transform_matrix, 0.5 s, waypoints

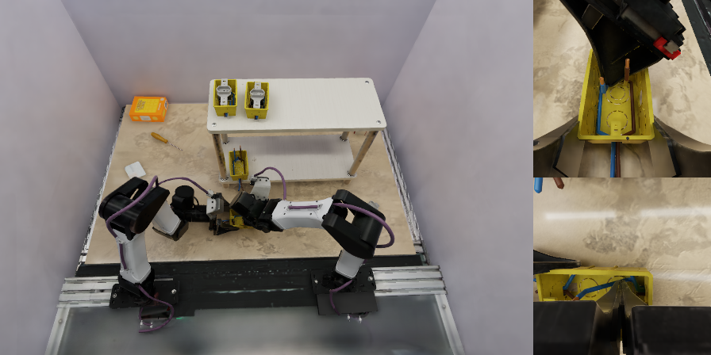R 234 -28 32, 61 11 -79, -4 -98 -18, 0. L 224 27 31, -1 -98 -19, -100 1 2, 60. Camera -166 -26 983, 50 -6 -87, -7 -100 3
right matrix: 0.792 -0.044 0.609 0.234 -0.143 -0.983 0.115 -0.028 0.593 -0.178 -0.785 0.032; gripper: 0.000
left matrix: 0.015 -1.000 -0.012 0.224 -0.188 0.009 -0.982 0.027 0.982 0.017 -0.187 0.031; gripper: 0.060

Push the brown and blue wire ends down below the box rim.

right matrix: 0.843 -0.033 0.537 0.228 -0.166 -0.966 0.200 0.003 0.512 -0.258 -0.820 0.013
left matrix: 0.015 -1.000 -0.012 0.223 -0.188 0.009 -0.982 0.028 0.982 0.017 -0.187 0.031; gripper: 0.019
